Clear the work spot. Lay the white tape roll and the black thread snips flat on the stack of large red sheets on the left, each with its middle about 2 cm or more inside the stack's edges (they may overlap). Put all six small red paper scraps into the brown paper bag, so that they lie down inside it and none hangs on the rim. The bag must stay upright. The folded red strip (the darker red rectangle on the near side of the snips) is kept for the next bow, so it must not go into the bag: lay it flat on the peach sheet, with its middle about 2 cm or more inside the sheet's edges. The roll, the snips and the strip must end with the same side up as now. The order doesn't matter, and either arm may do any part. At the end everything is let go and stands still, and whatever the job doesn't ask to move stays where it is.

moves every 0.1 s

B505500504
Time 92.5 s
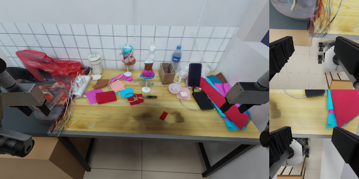C543 R607618339500599514600500498072e614605297 L384621336500600508600500501072e376607299 E500543

R499502498 B510500506
R499502498 B514501507
B517501509
B518501509
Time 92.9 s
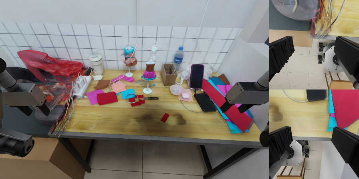C543 R613618342500599514600500499072e620606300 L390621338500600508600500501072e382607300 E500543

B518501509
B519501509
B519501509
B519501509
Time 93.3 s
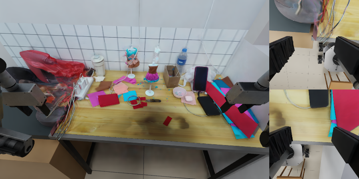C543 R615620345500599514600500500072e623607302 L392622339500600508600500502072e385609301 E500543

B518502509
B518502510
B518502510
B518501509
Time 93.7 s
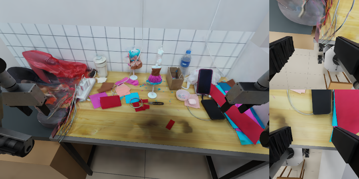C544 R614621342500599514600500499072e621608300 L391624338500600508600500501072e383610300 E500543

B518501509
B518501509
B518502509
B518502509
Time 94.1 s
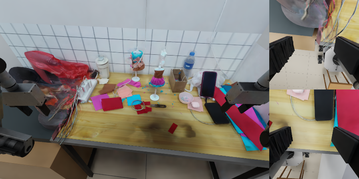C543 R614618343501599514600500498072e621606301 L391621341500600508600500501072e383607303 E500543

B518502510
B518501510
B519501510
B519501509
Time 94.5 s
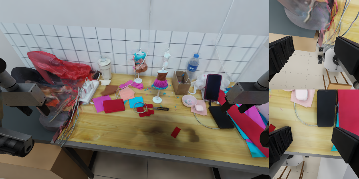C543 R611622343501599514600500498072e618609301 L388625341500600508600500500072e380611303 E500543

B519501509
B518502509
B518502509
B518502510
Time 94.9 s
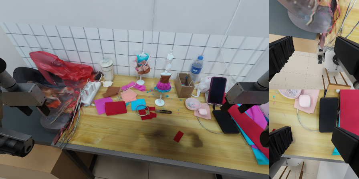C543 R613619345500599514600500500072e621606302 L390622339500600508600500502072e383608301 E500543

B518501509
B518501509
B518501510
B518501509
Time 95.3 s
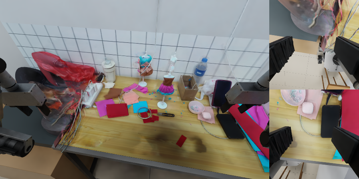C543 R607622343500599514600500499072e615609301 L384624340500600508600500501072e377611302 E500543

B519502509
B519502509
B519502509
B518501509
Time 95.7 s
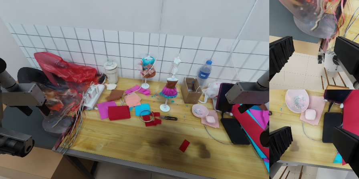C544 R611618342500599514600500499072e618605299 L388621338500600508600500501072e380607300 E500543

B518501510
B518501510
B518502509
B518502509
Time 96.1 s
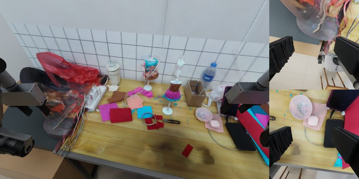C543 R612621343500599514600500499072e620608301 L389624338500600508600500502072e382610300 E500543

B518502509
B518501509
B519501510
B514501507
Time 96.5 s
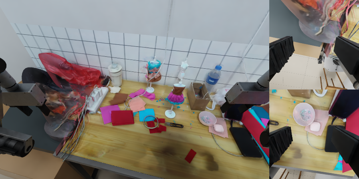C543 R614619343500599514600500499072e621606300 L390622339500600508600500501072e383608301 E500543

B509501504
hold
hold
hold
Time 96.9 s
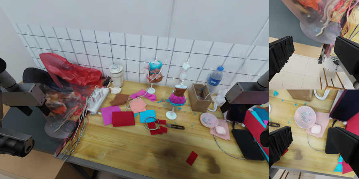C543 R614619342500599514600500499072e621606299 L391622339500600508600500501072e383608301 E500543

hold
R498500501500497499500e500500500
R493502503502488497500e501501499
R485504505503477494500e502502497
R477507505503468491500e503502497
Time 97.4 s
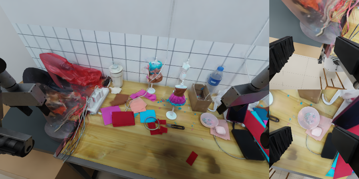C543 R609621343503598517597493525072e622607299 L391622339500600508600500501072e383608301 E500543

R470512503503460489500e504503496
R463517497502453488500e504504495
R457522489500448488500e505504495
R454527480497446489500e507503495
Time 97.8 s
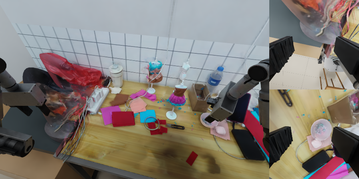C543 R591629341504597523550478584072e624609296 L391622339500600508600500501072e383608301 E500543

R455532470495445490500e508503494
R459535461493446492500e508503493
R465536453492449493500e509502494
R473534448491454495500e509502494
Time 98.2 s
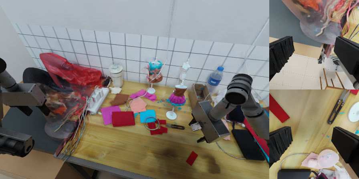C543 R573644323500599514470486594072e627610294 L391622339500600508600500501072e383608301 E500543

R482530448490460496500e508501495
R488525453490468497500e506501496
R494518464492477499500e505500497
R497510479496487500500e504500498
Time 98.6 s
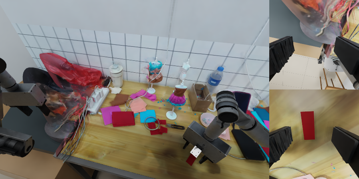C543 R568653305499600501432499573072e630610292 L391622339500600508600500501072e383608301 E500543

R500503493499496499500e501500500
hold
hold
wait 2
R501501499500500500495
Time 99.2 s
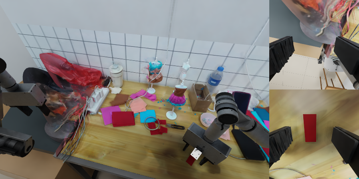C543 R568654304500600501431499572071e630610292 L391622339500600508600500501072e383608301 E500543

R501501498500499500495
R501501498499499500494
R501501498499499500495
R501501498500499500494
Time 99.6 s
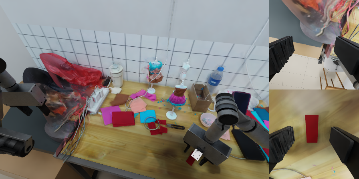C543 R569654303500600500430500571063e630610292 L391622339500600508600500501072e383608301 E500543

R500500499500499500495
R500501499500500500494
R500502500500500500495
R500502500500500500494
